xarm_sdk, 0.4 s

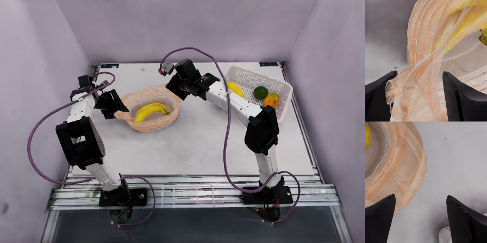R 441 46 200, 65 39 -65, 73 -56 39, 57. L 366 333 118, 43 -36 -83, 25 -83 49, 52. Camera -180 34 949, 51 1 -86, -1 -100 -2
right.set_servo_cartesian([440.8, 45.5, 200.4, 149.3, -40.6, 73.8])
right.set_gripper_position(579)
left.set_servo_cartesian([366.4, 332.8, 117.9, 149.3, -15.9, 25.8])
left.set_gripper_position(523)

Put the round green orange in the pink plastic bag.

right.set_servo_cartesian([456.6, -30.4, 194.4, 152.3, -37.9, 59.6])
right.set_gripper_position(641)
left.set_servo_cartesian([366.3, 332.8, 117.9, 149.2, -15.8, 25.8])
left.set_gripper_position(116)
